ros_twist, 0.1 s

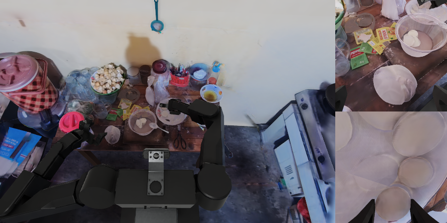R 598 -115 38, 43 -25 -87, 88 -12 47, 40. L 341 331 228, 66 -49 -57, -59 -80 0, 99. Camera -131 -30 1219, 51 -1 -86, 1 -100 1

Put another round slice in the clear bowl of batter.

right_twist: {linear: {x: -0.098, y: 0.152, z: 0.179}, angular: {x: 0.19, y: 0.16, z: 0.33}}
right_gripper: {position: 0.037}
left_twist: {linear: {x: 0.000, y: 0.000, z: 0.000}, angular: {x: 0.00, y: 0.00, z: 0.00}}
left_gripper: {position: 0.099}
